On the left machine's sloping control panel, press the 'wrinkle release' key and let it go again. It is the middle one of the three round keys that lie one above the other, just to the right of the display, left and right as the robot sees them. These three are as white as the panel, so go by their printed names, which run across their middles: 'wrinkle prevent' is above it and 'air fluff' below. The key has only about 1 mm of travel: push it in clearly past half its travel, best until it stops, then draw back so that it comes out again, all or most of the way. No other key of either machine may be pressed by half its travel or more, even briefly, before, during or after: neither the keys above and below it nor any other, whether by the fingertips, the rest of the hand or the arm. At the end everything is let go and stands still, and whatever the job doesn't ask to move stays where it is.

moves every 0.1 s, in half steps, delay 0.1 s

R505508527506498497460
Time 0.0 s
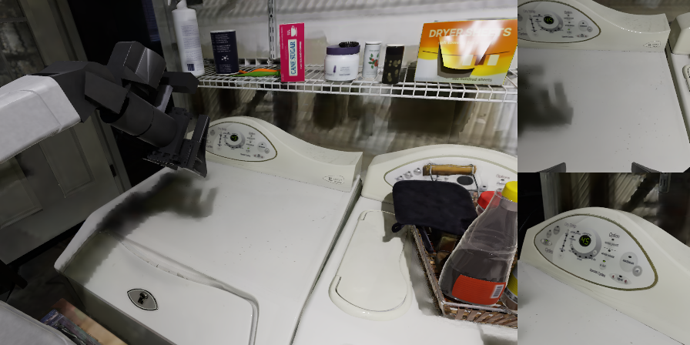C531 R464574374535570561587500450073

R512518552513496493460
R517530575519496492460
R518548589519496492461
R515556596519494492483
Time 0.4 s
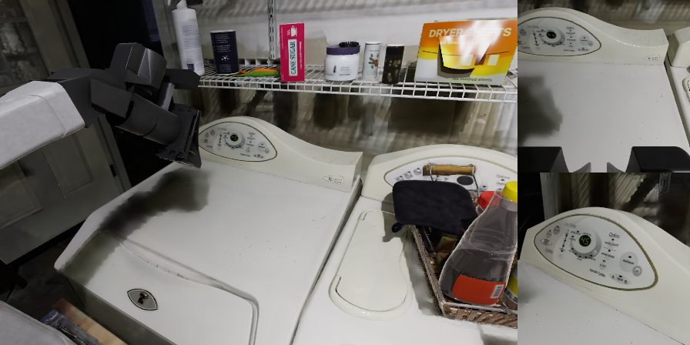C531 R467574380538563567587500451009

R513546578515496496500
R515550580512498497500
R516552584515498496500
R515562594517496496500
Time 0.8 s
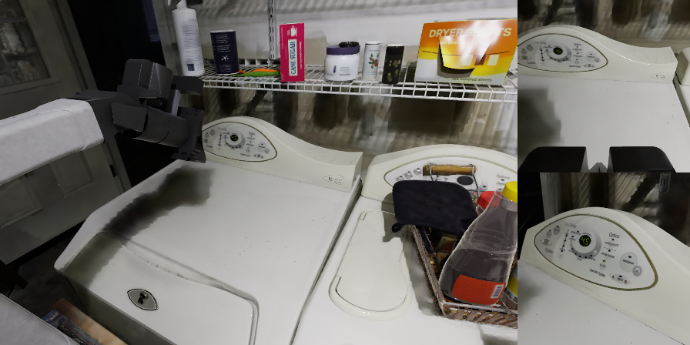C531 R469576393539553576589501454000

R512564572508498499500
R512562572510498499500
R513558578512498497500
R514564590515498496500
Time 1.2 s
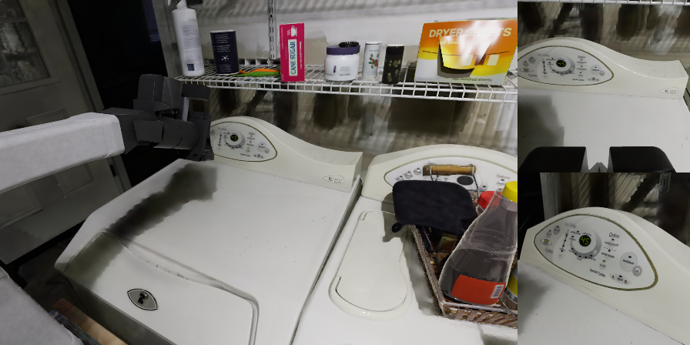C531 R471580402539546580590501456000

R508566569508498499500
R508570567508498499500
R510564572510498497500
R512568586515498496500
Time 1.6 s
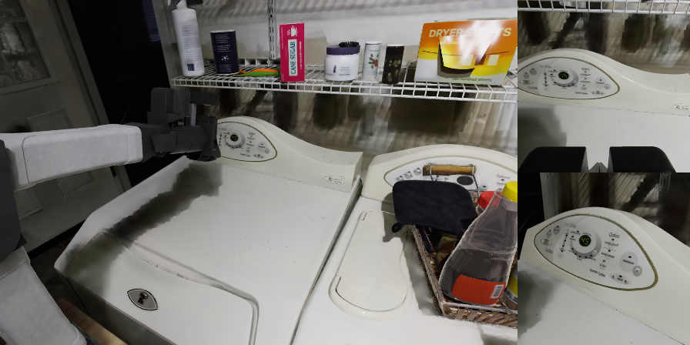C531 R474583415539536585591501458000

R506570567506498499500
R506568565506498499500
R510560570510498497500
R512562584513498495500
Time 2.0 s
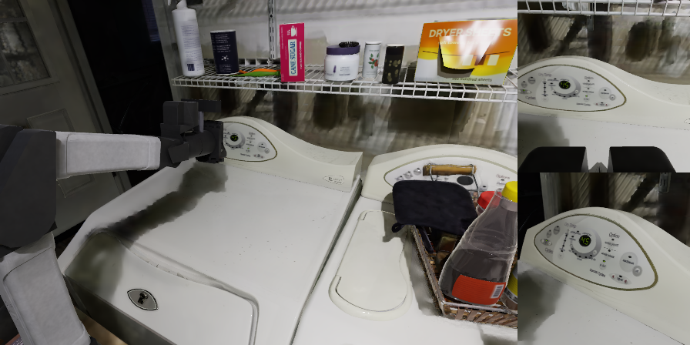C531 R475589425538530587591501460000

R508554567508498499500
R508542571510498497500
R511528578515498496500
R515528594519498494500
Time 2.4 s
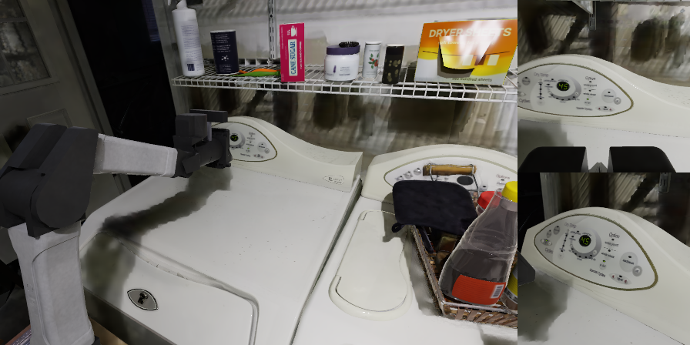C531 R478595435538524589592502461000

R508538571510498497500
R506550569506498499500
R509550574506498499500
R514546588508498497500
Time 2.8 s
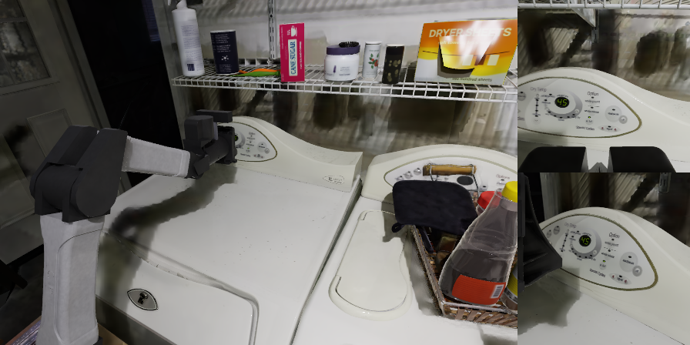C531 R481597447537517591592502462000

R506550565
R503554557502498500500
R504552553
R507548557500498500500
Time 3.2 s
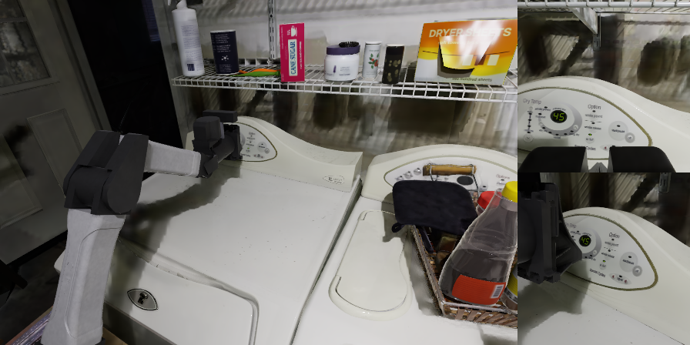C531 R483598456537511592593502462000

R504552549498498500500
R500558538
R496562532494498503500
R495562530492498503500
